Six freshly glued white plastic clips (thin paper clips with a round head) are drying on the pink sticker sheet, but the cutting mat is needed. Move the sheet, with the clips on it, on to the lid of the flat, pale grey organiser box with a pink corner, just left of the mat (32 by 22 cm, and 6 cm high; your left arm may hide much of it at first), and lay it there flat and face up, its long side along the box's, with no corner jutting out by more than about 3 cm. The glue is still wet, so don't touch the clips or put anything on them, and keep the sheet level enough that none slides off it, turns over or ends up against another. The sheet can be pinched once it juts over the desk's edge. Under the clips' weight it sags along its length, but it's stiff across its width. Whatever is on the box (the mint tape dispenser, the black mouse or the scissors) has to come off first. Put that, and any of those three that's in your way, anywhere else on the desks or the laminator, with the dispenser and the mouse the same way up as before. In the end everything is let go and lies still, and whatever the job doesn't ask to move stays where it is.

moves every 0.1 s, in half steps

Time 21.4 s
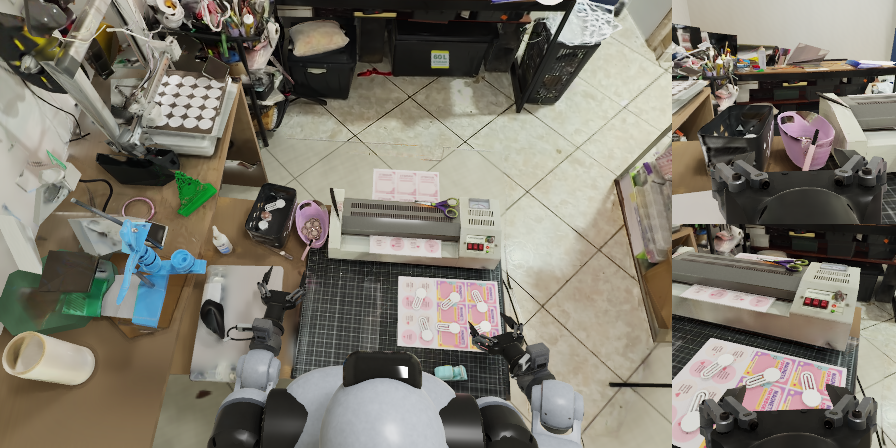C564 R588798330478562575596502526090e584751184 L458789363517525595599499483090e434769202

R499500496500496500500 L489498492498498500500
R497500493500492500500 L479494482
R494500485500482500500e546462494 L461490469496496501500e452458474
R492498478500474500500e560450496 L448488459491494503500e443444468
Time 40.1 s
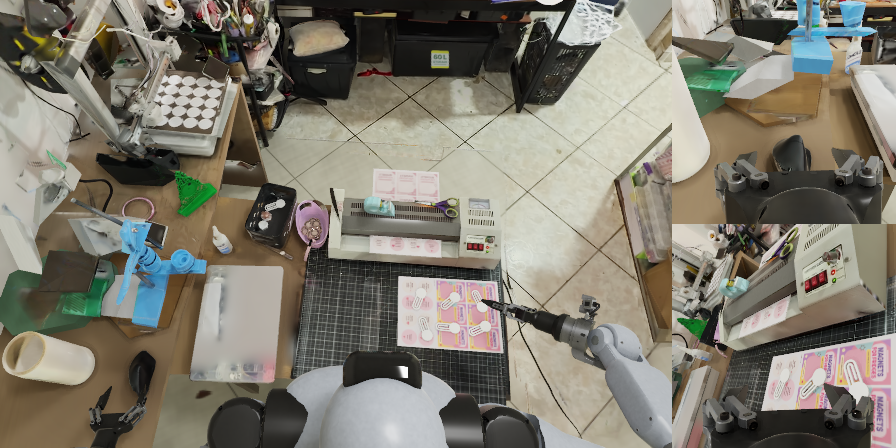C564 R589793337424546546558580515086e641708226 L360794287495550586600501505086e421705177

R548532455486514520500
R548536453486512520500
R548534455486512522500e509478528
R548538455486512522500e514478539
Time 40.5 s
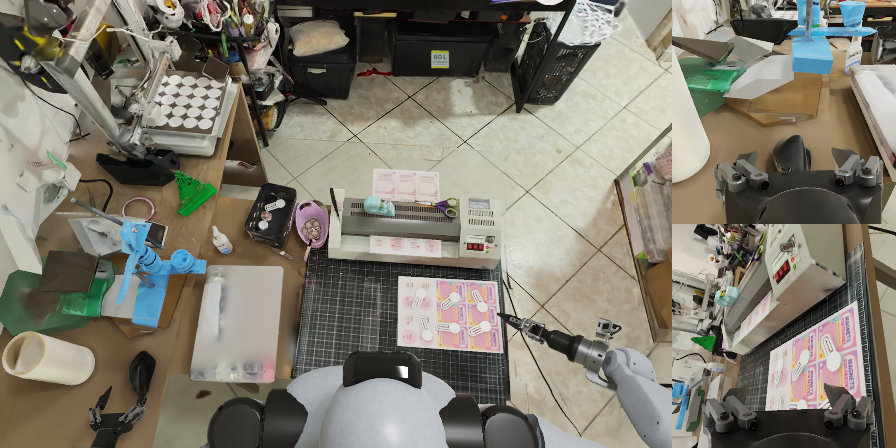C564 R598798328421538549545589503086e642706229 L360794287495550586600501505086e421705177

R547540453484510520500
R547540451484512520500
R546538455486512520500
R540546454487510518500
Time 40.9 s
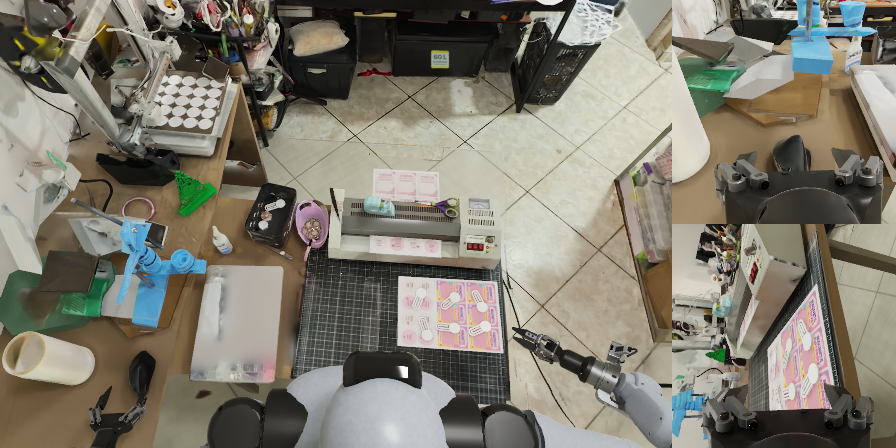C564 R606804319420529553529595492086e644705239 L360794287495550586600501505086e421705177

R536554455487508514500
R524562455488504510500
R515564458489500506500
R504552464489498502500
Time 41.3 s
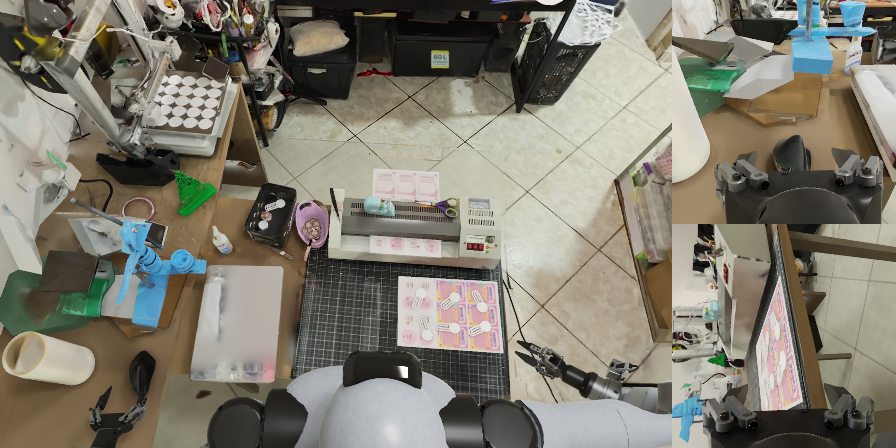C564 R610814312420527554522596485086e646708262 L360794287495550586600501505086e421705177

R503534482494504497500
R496518497
R496506499
hold
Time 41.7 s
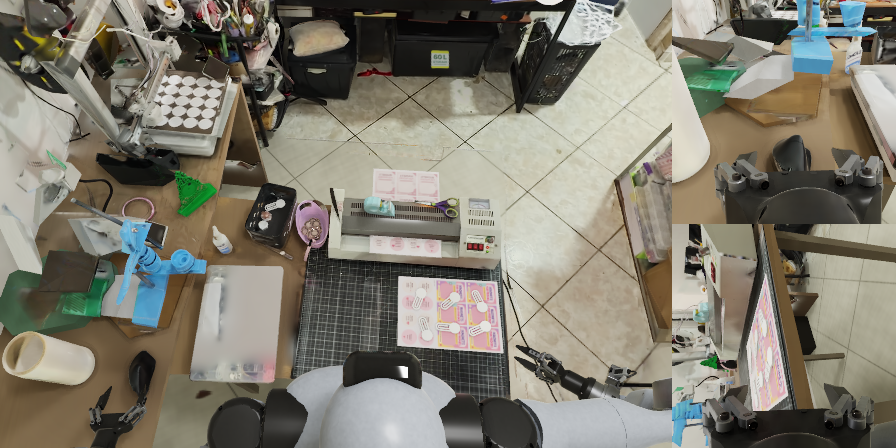C564 R610817311421529555523596483086e646709264 L360794287495550586600501505086e421705177

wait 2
R504498503e500500502
R512492502500498498500e501492492
R524486502499498496500e502484476
R536482502499500492500e503478460
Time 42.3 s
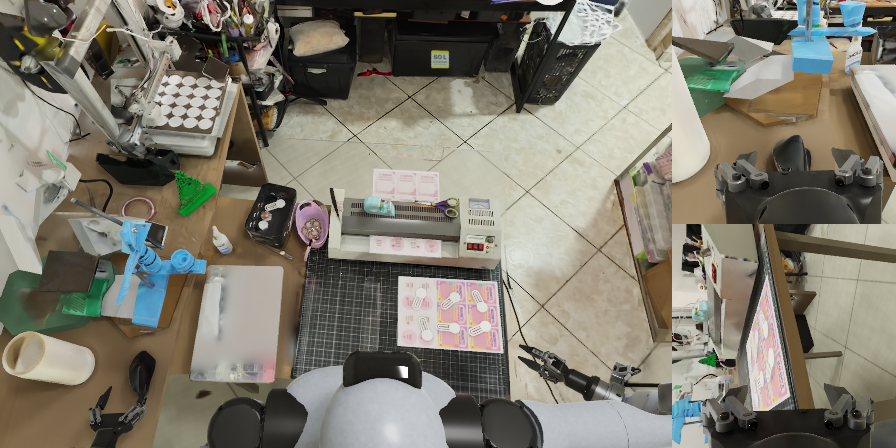C564 R613816310421531553526595482086e646707260 L360794287495550586600501505086e421705177

R538480500501502492500e503480448
R535482498501504492500e501486437
R531488495499504494500e498496429
R520496491e494510428
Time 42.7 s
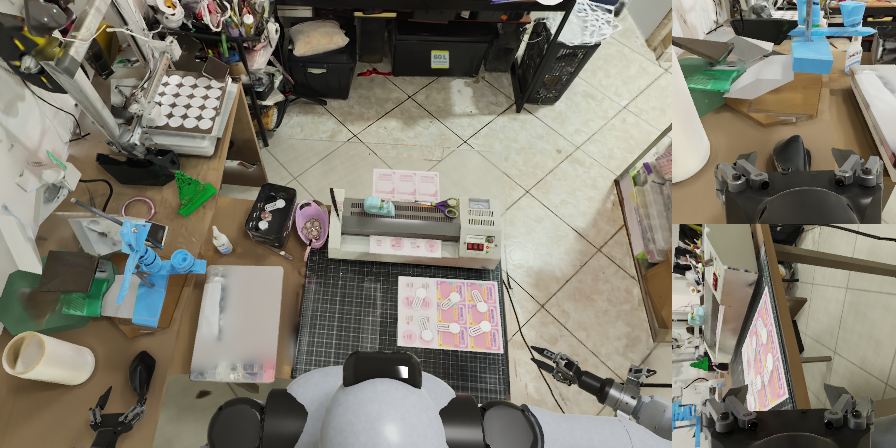C564 R619813309423535554530594481086e646705248 L360794287495550586600501505086e421705177

R505510493e491530423
R490520498e486544425
R476524508502502502500e484550438
R467526513499500504500e484554453
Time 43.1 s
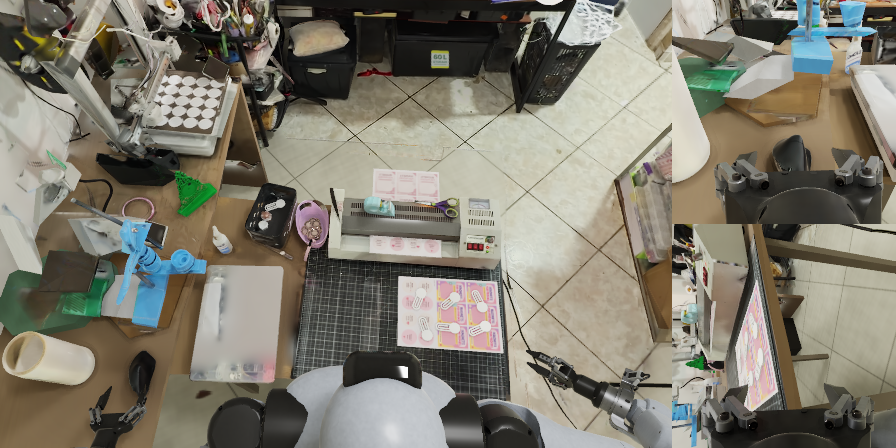C564 R616818307423536553529593480086e643713235 L360794287495550586600501505086e421705177

R461528516501498506500e484556465
R460524520503498507500e486554477
R469518517501498504500e488542486
R482510513e493524493
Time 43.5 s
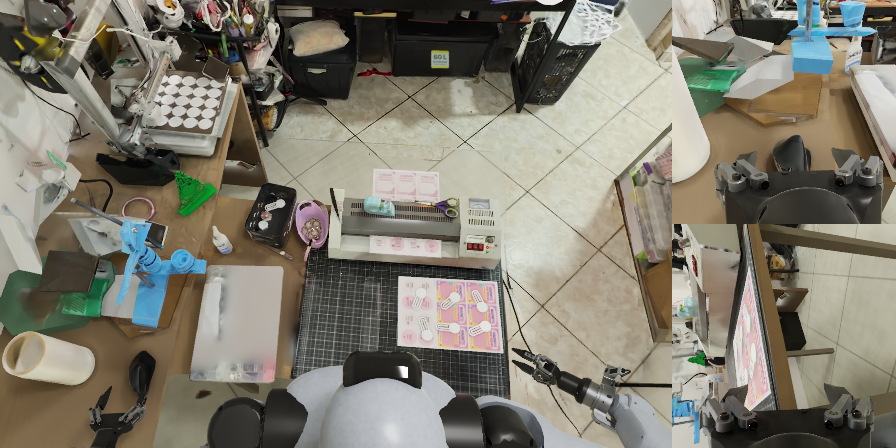C564 R609823310421533552526594480086e641723230 L360794287495550586600501505086e421705177

R493502507e498510500
hold
hold
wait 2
R485506504500498500500
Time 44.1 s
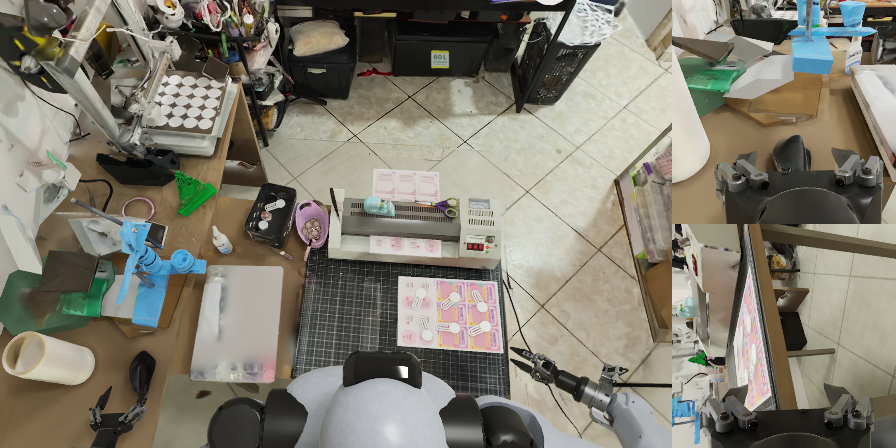C564 R608823310421533552527594481086e640724229 L360794287495550586600501505086e421705177

R470510507502498502500
R451514512503496505500
R439520514503496505500e501518518
R447514515503496505500e506508523
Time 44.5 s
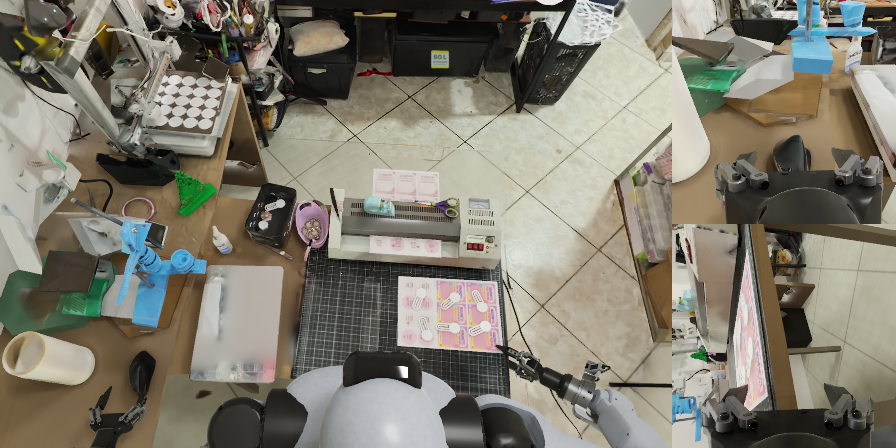C564 R599827313419530551524595483086e640728230 L360794287495550586600501505086e421705177

R456512507
R477512506
R487514504
R498516502e502508514
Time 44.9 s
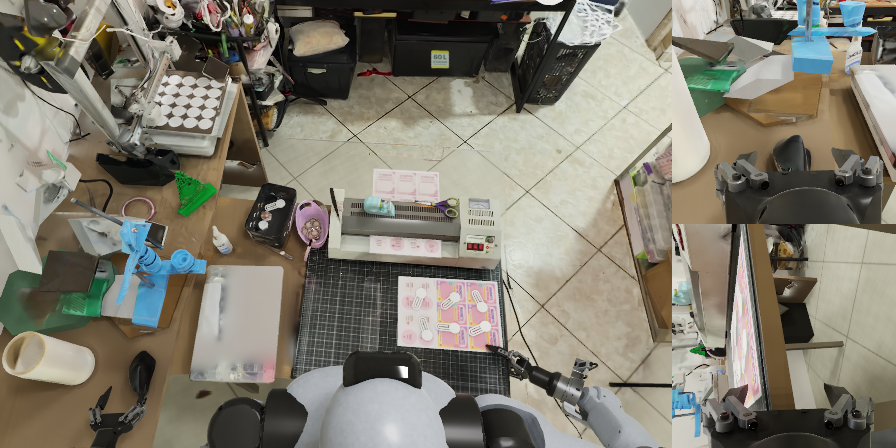C564 R594829313418529550524596484086e639730231 L360794287495550586600501505086e421705177

R502514500e505502519
R502512498
R504514499
R506514499
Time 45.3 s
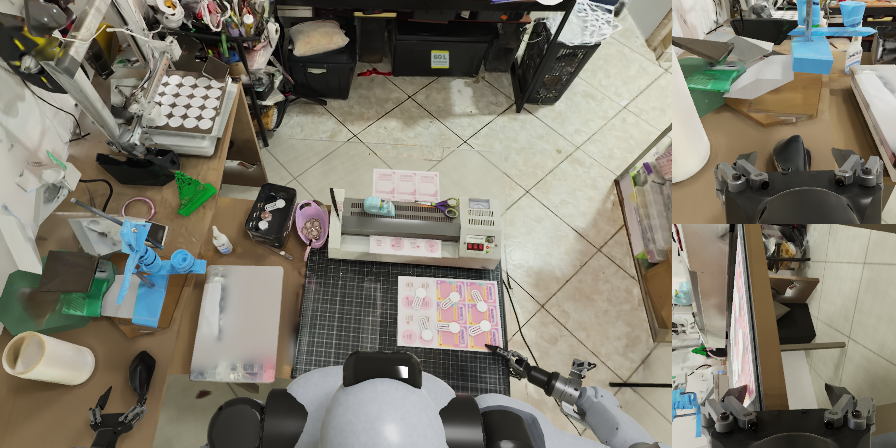C564 R593830314418528550523596485088e640731234 L360794287495550586600501505086e421705177

R509514495
R521512493e507496517
R532512493e508494522
R540512491
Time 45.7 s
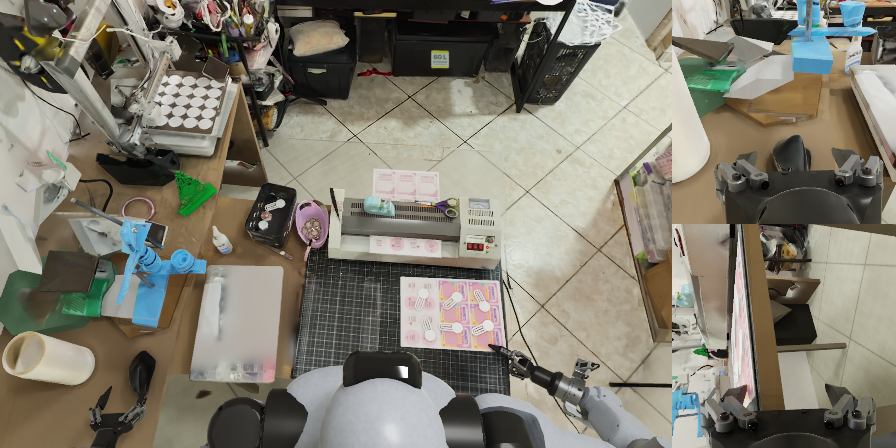C564 R597830314418527550522596485088e640732236 L360794287495550586600501505086e421705177

R542512491
R540512491
R538514490
R530512491
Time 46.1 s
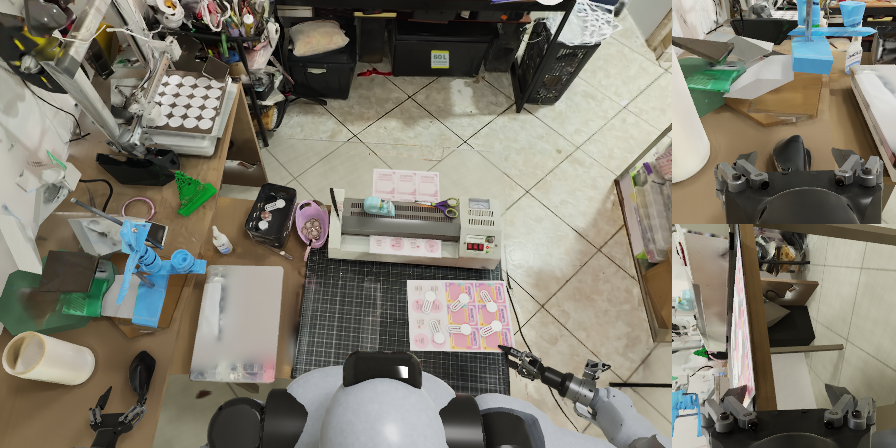C564 R603830313418527550523596485089e640732237 L360794287495550586600501505086e421705177

R526512492e503498517
R515512492e504496515
R511512494
R509498495502514500500
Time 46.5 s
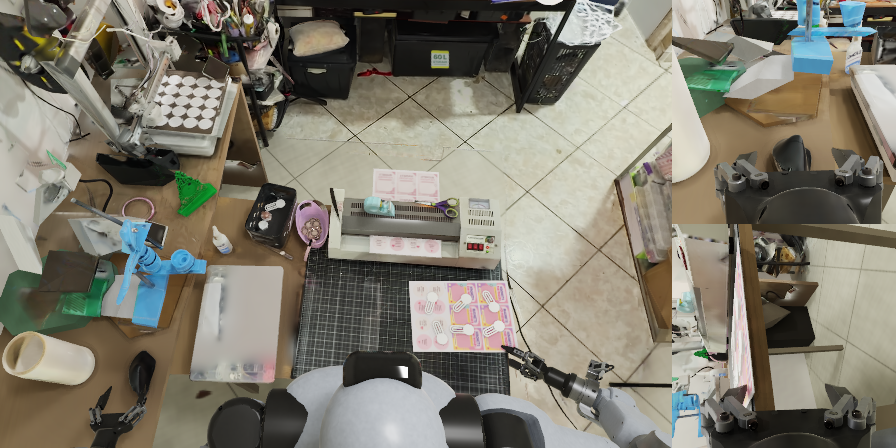C564 R605830314419527552522596485088e640732238 L360794287495550586600501505086e421705177

R511484496508528503500
R506480491509532508491
R505480497509534508492
R507480497510534510482
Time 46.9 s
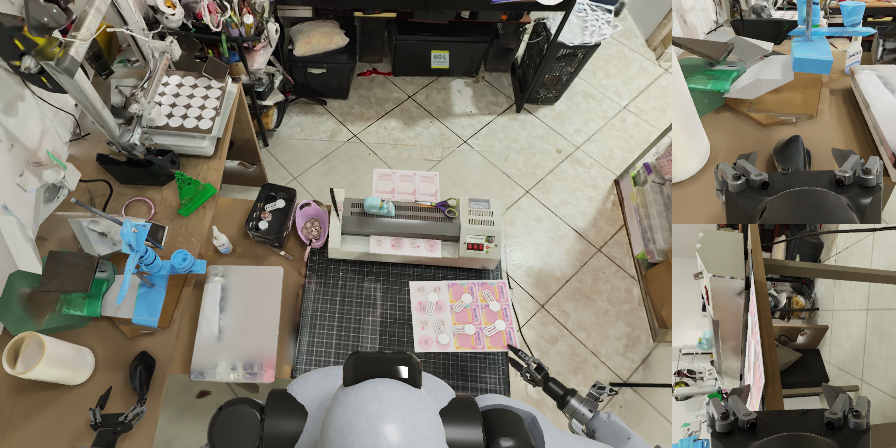C564 R608826314434519572515598488079e640728232 L360794287495550586600501505086e421705177

R505480497510532510486
R508480499511534508475
R508478501513534508482e475512443
R506480499512534510475e466522435
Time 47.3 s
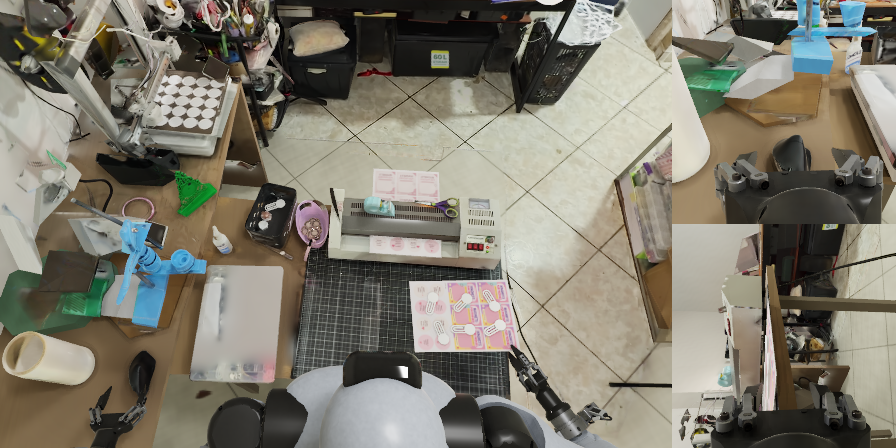C564 R610822315453509588506600494052e636730223 L360794287495550586600501505086e421705177

R510480502512536510483
R508482501513536508478
R504486501513534508485
R500492500507520507491e466522460
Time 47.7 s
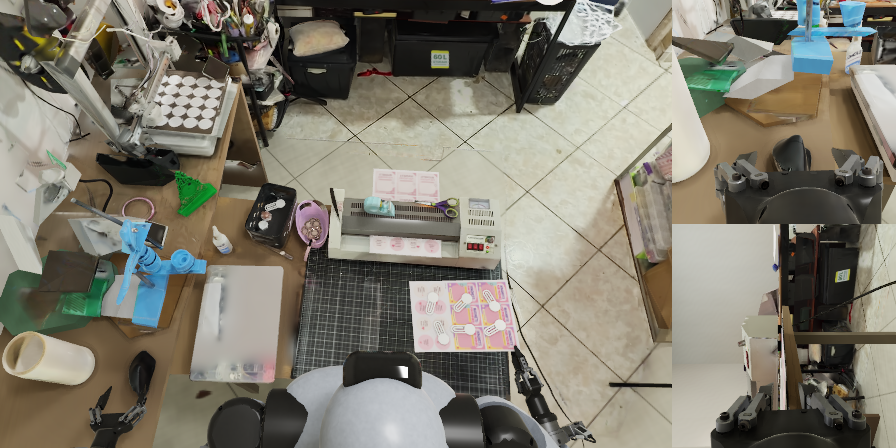C564 R611819316475499597500600501028e630735213 L360794287495550586600501505086e421705177

R500496502502506502500e483510479
R506496503
hold
hold
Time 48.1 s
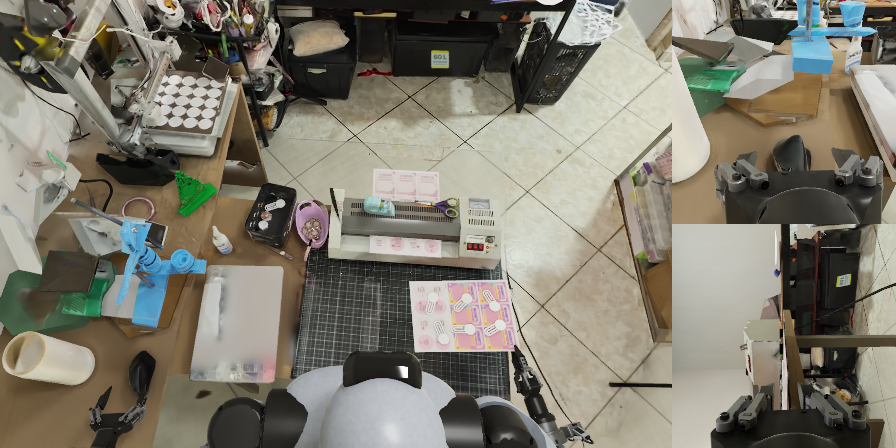C564 R612819316477498597499600502027e628736211 L360794287495550586600501505086e421705177

hold
R501500506500500500483
R500500510500500500483
R500498510500500500479
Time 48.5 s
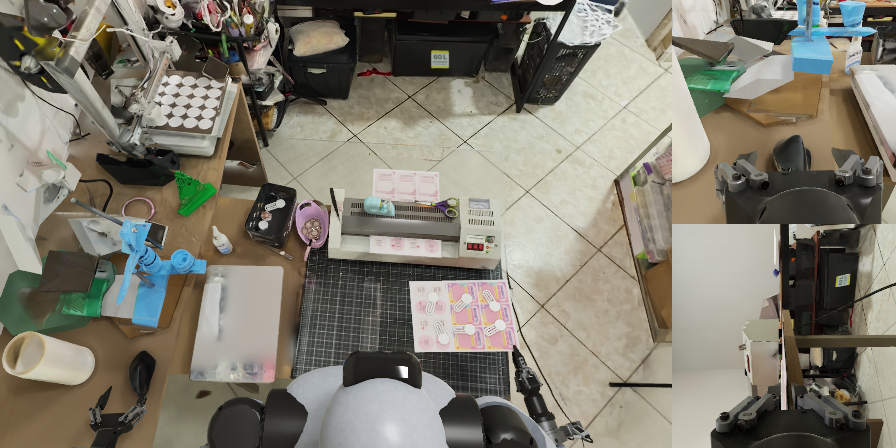C564 R612819317477499597499600501009e628736211 L360794287495550586600501505086e421705177

R501498506500500500488
R502498502e495504495
Re495506495
hold
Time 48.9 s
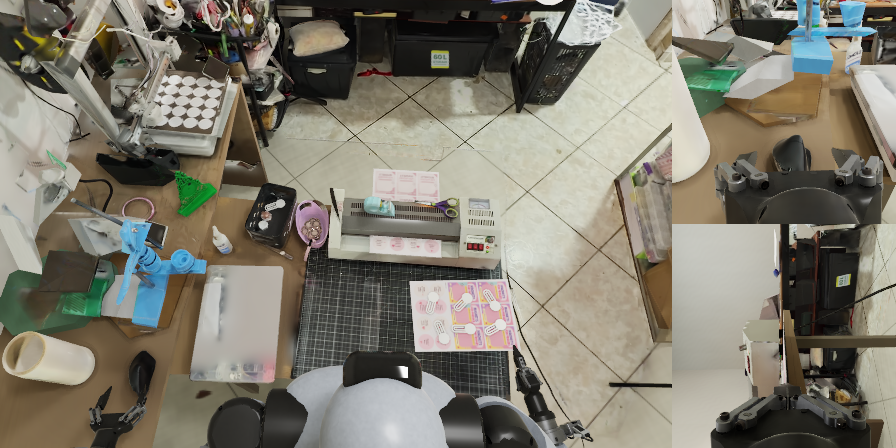C564 R612819317477499597500600501001e627736210 L360794287495550586600501505086e421705177

hold
R500498500
R500496500
R501496494
R500498488e485504481
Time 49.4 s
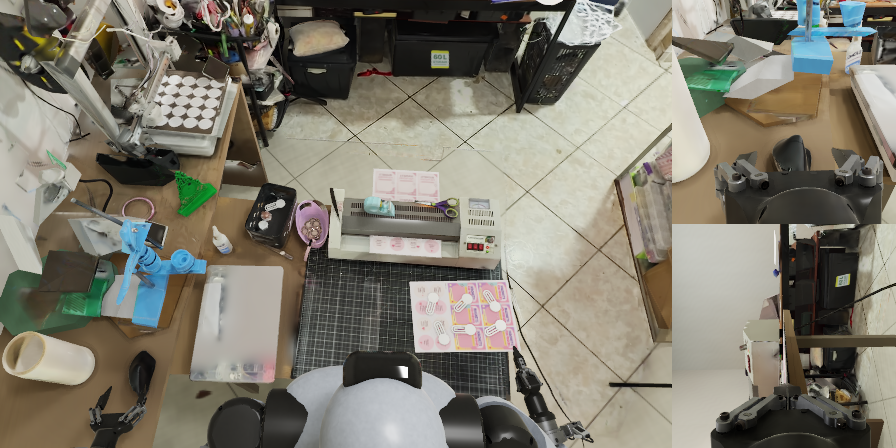C564 R612818316476499597499600501001e627736209 L360794287495550586600501505086e421705177

R498498473e480502474
R498500461
R498500451500498500500
R497502447
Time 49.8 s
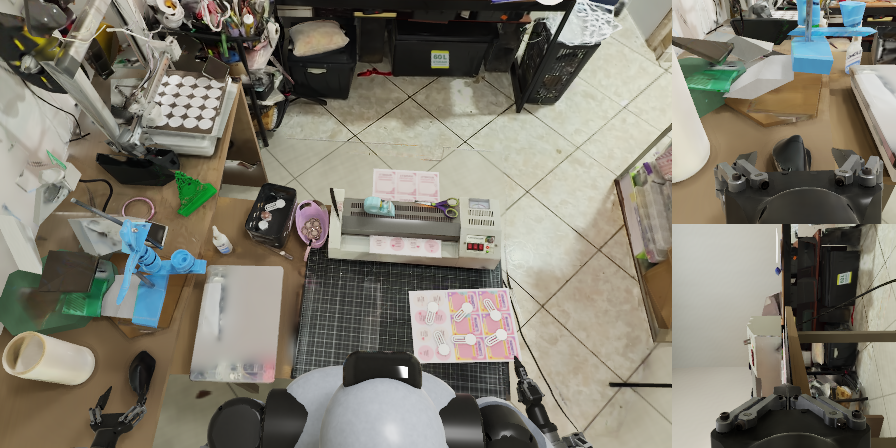C564 R611818309476498597499600502001e624735205 L360794287495550586600501505086e421705177

R497504445e473498465
R495504444e466500460
R501500445
R499500447
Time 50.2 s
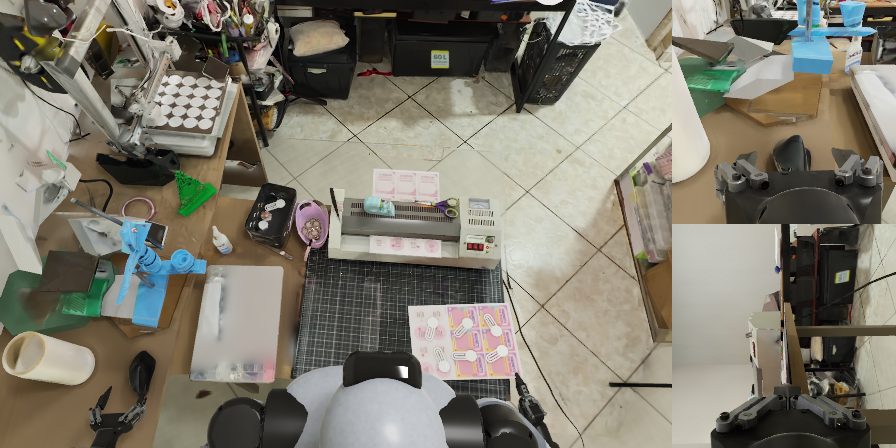C564 R610818298475498597499600502001e620734199 L360794287495550586600501505086e421705177

R497502445
R495504444e467500468
R495504444500498500500e462502463
R501500445
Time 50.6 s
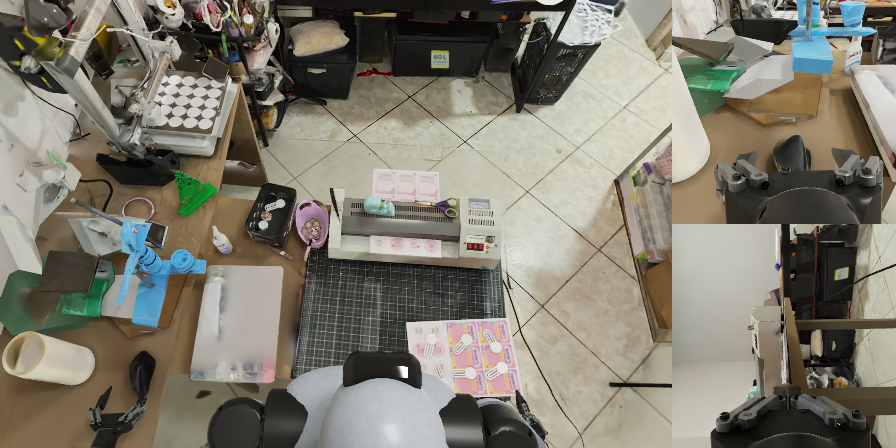C564 R608818287474498597499600502001e615733194 L360794287495550586600501505086e421705177

R502500452
R498502453
R498504465e470502475
R500502476e466506474
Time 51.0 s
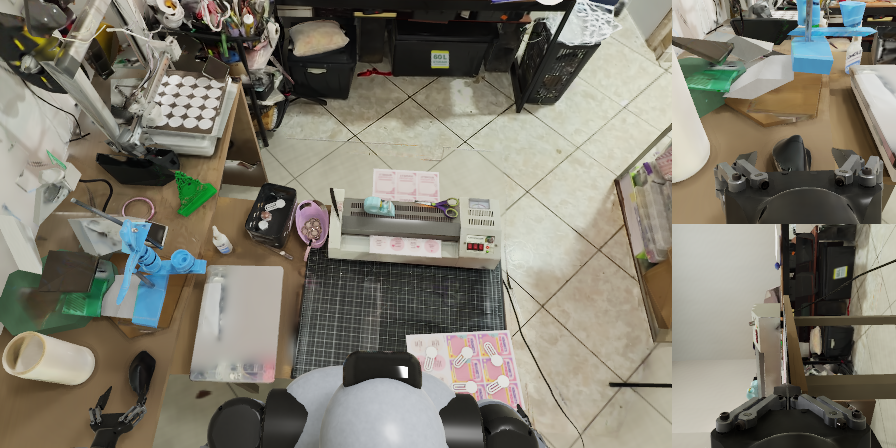C564 R608818279474498597499600502001e611733190 L360794287495550586600501505086e421705177

R504498489500500498524
R505500495500500500524
R504500499500500500518
R502500500500500498505
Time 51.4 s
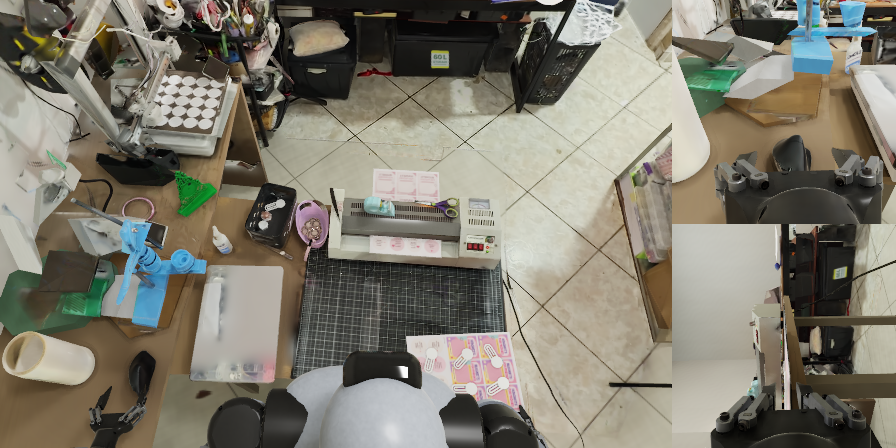C564 R608818278474498597499600502023e608734189 L360794287495550586600501505086e421705177

hold
hold
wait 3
R489502494500504500500
R480504486500508500500
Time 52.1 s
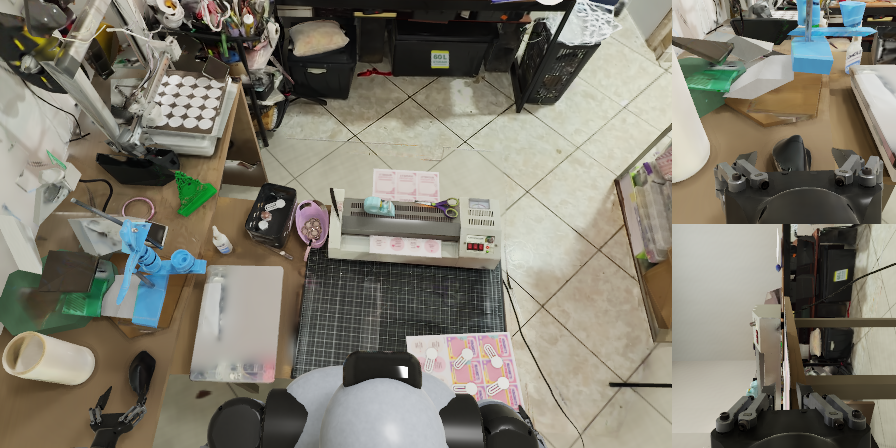C564 R607818277476498597500600502024e606734187 L360794287495550586600501505086e421705177

R460504483500516502500
R448502483500522502500
R437498489500524502500e409498450
R438496497500526502500e398500454
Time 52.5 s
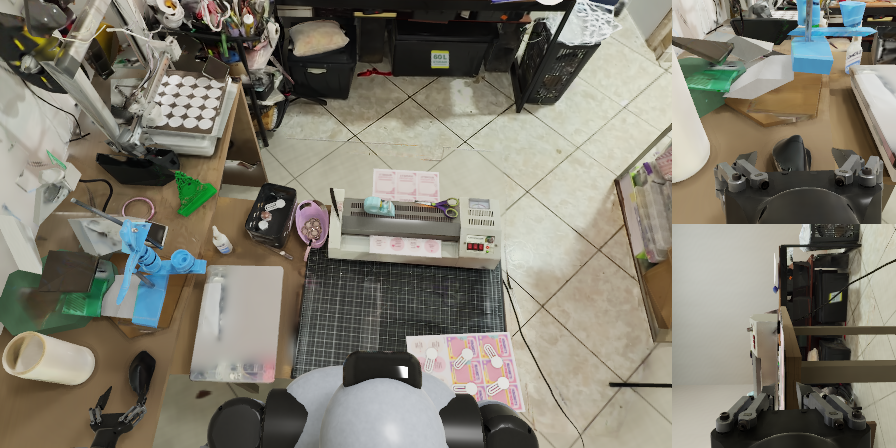C564 R596820275491499600500600501024e593734180 L360794287495550586600501505086e421705177

R440492504502528500500
R444494505502524500500
R461496503502514502500
R469498503500510502500
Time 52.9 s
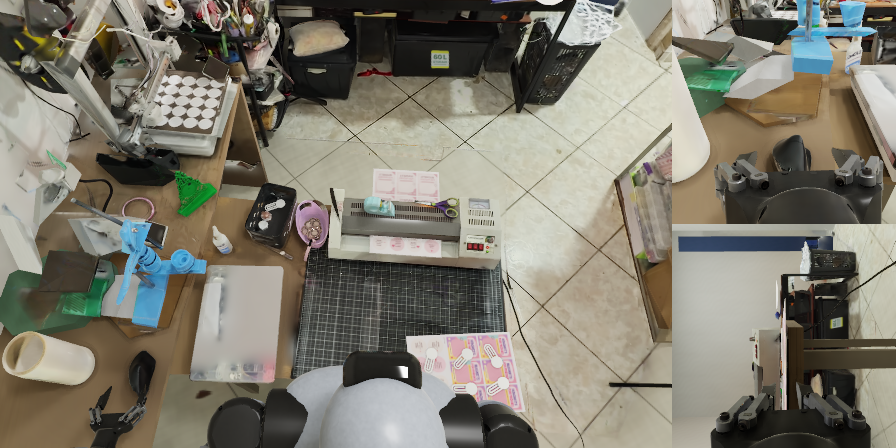C564 R587819276506498600500600502024e579734175 L360794287495550586600501505086e421705177

R471498505500508500500
R469498505500508502500e490500498
R477498504500506500500e502500500
R479498503500504500500
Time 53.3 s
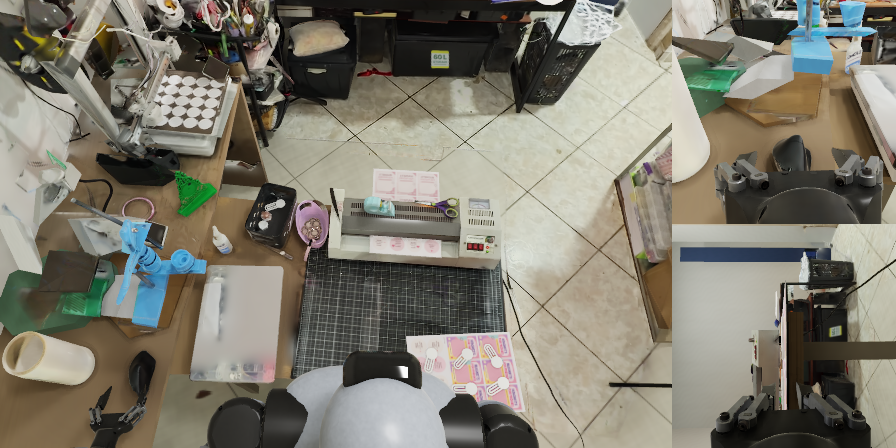C564 R582819276511499599500600501024e576734174 L360794287495550586600501505086e421705177

R489498502
R489500502502504502500
R489500502e513502504
R489500502e517502505
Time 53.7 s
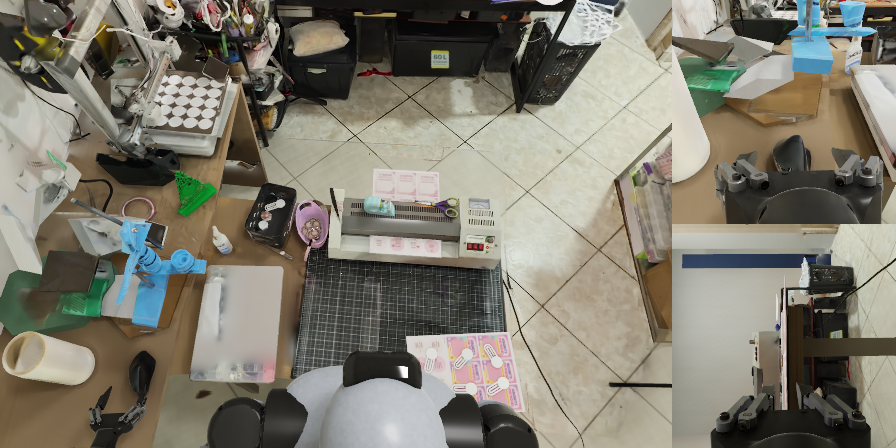C564 R580819277513498599500600502024e575735174 L360794287495550586600501505086e421705177

R487498504500500500500
R489498504
R491498503
R496500501
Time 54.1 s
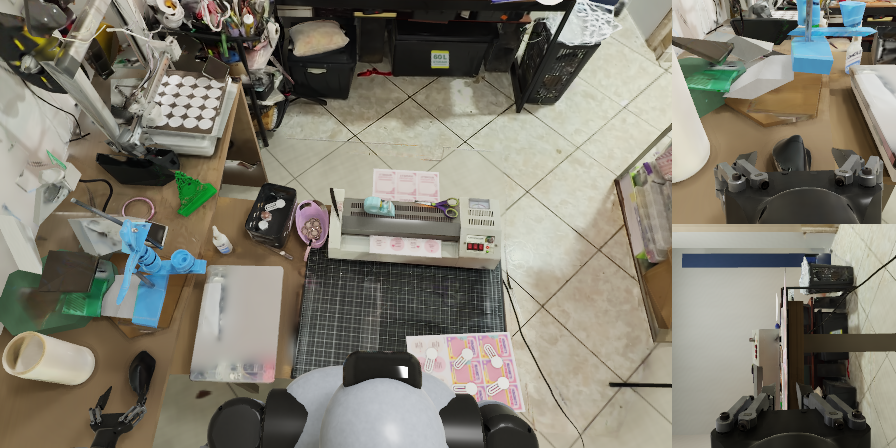C564 R579819277514498599500600502024e576735174 L360794287495550586600501505086e421705177

Re512502502
Re512500502
hold
hold
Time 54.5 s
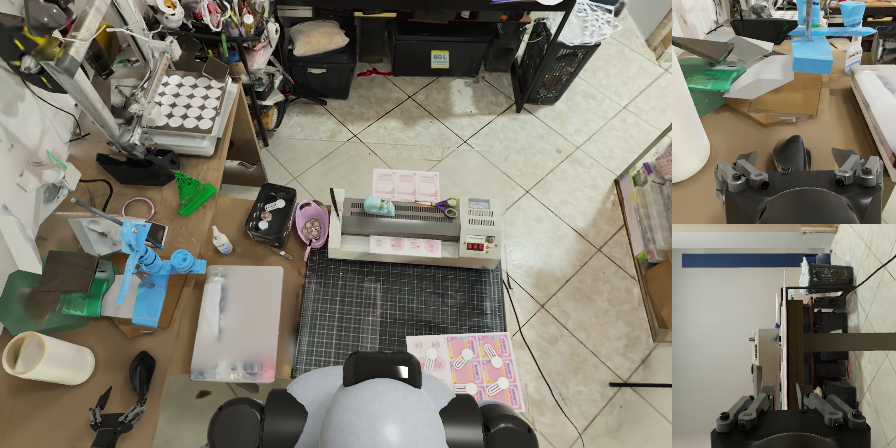C564 R579819277514498599500600502024e577735175 L360794287495550586600501505086e421705177

hold
R499498504500502500486
R501498506500500500486
R499498504500500500481
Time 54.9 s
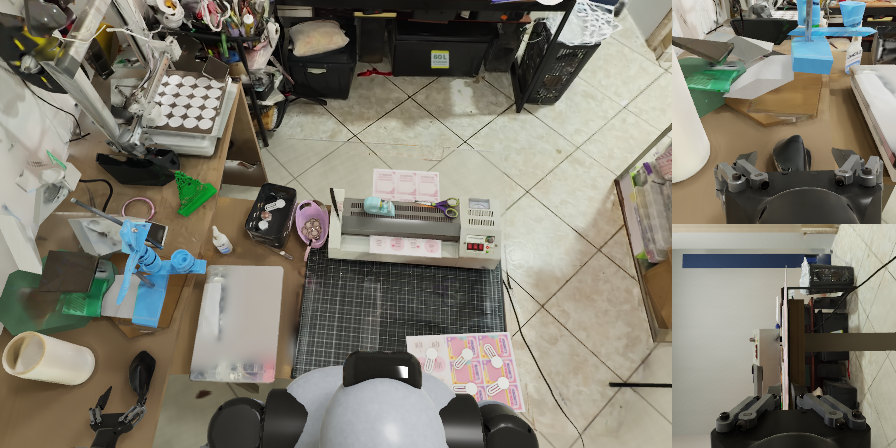C564 R579819278514498599500600502008e577735175 L360794287495550586600501505086e421705177

R500500502500500500488
hold
hold
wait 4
R500490500
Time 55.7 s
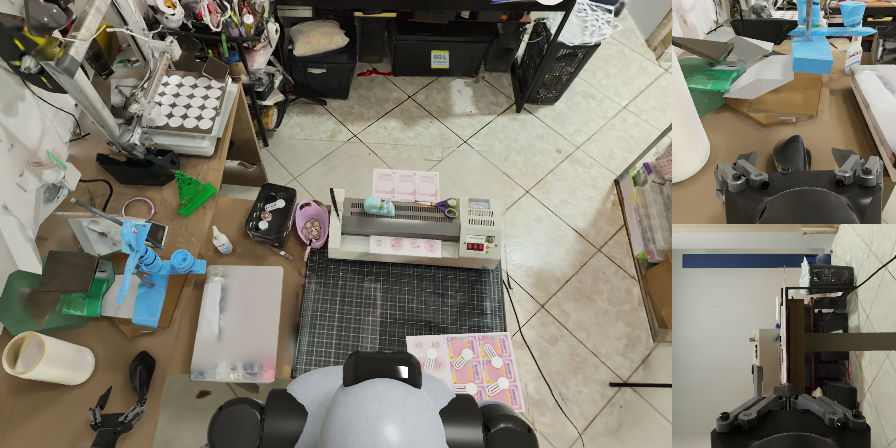C564 R578818278514498599500600502002e577734175 L360794287495550586600501505086e421705177

R500482502
R499460504e523464494
R499440508500498500500e532448491
R488436524500486500500
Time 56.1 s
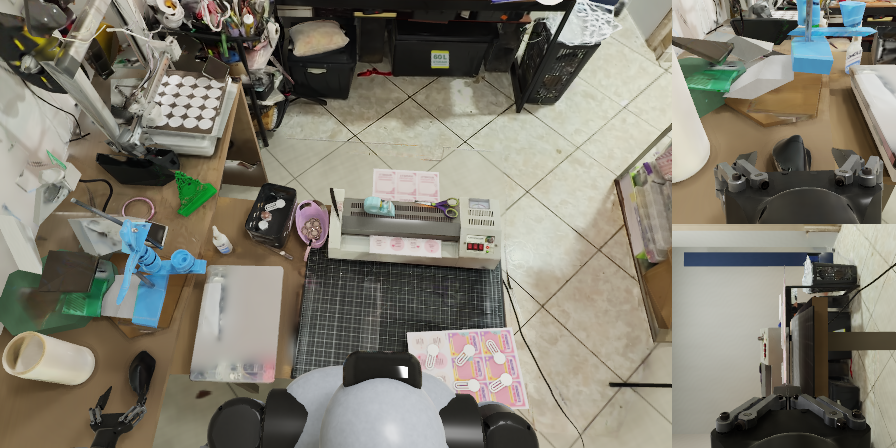C564 R578810280512499599500600501002e582728174 L360794287495550586600501505086e421705177

R485442538500478500500
R485458554502470500500
R480474559502464500500
R479484563502462498500
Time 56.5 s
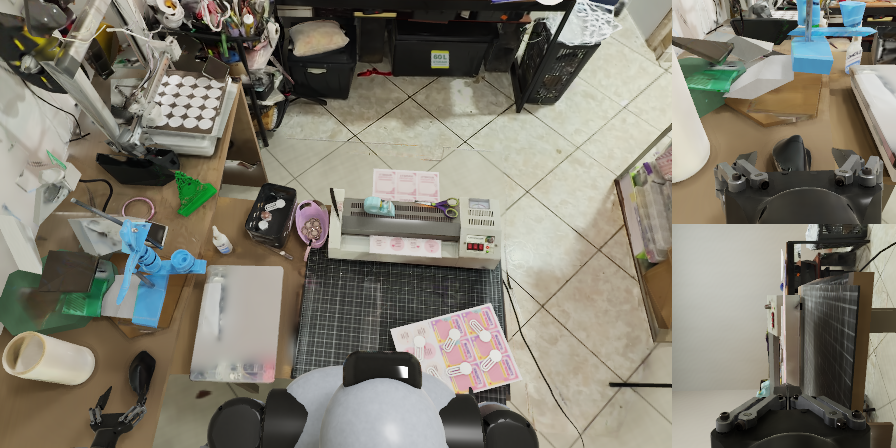C564 R574803290489499599499600501002e596723178 L360794287495550586600501505086e421705177

R479490565502462500500e567508538
R479492563500462500500e566512542
R484490560502464498500
R489492539502478498500
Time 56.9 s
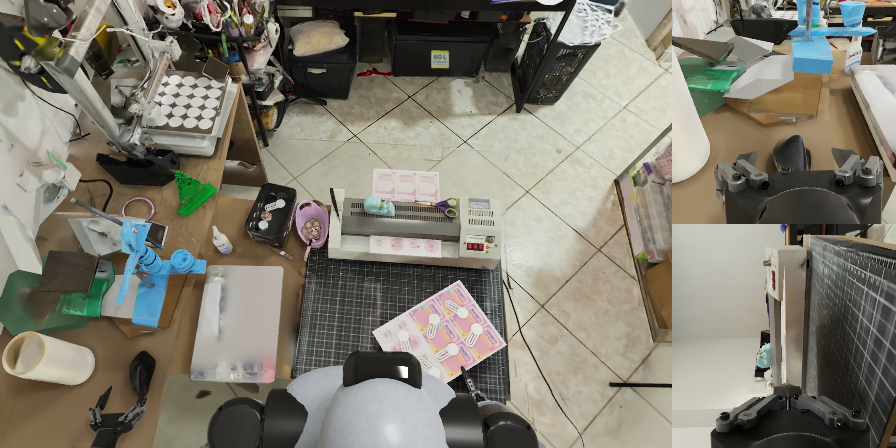C564 R570802301465498594499600501002e610725187 L360794287495550586600501505086e421705177

R490496533500482498500
R487498530500478500500
R490492535502478500500
R494498523500486500500
